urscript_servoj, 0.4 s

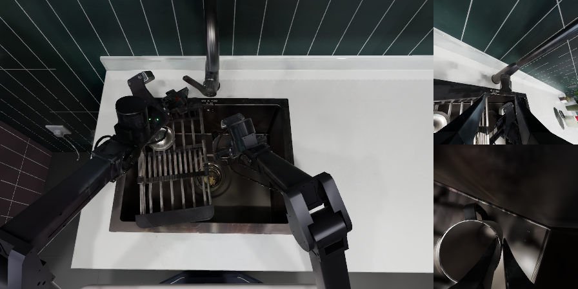R joints 23 137 88 -8 2 1, 506 -84 -115, 50 18 -85, 37 -93 2, 11. L joints -23 109 79 11 4 -42, 539 76 138, 84 -42 -35, -9 -74 67, 52. Camera 152 -36 758, 37 2 -93, 1 -100 -1
servoj([0.4001, 2.3830, 1.5354, -0.1405, 0.0419, 0.0251]) # right
rq_move(222) # right
servoj([-0.3956, 1.9059, 1.3859, 0.1904, 0.0697, -0.7294]) # left
rq_move(104) # left

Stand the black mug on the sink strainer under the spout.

servoj([0.4006, 2.3837, 1.5438, -0.1639, 0.0318, 0.0219]) # right
rq_move(168) # right
rq_move(105) # left
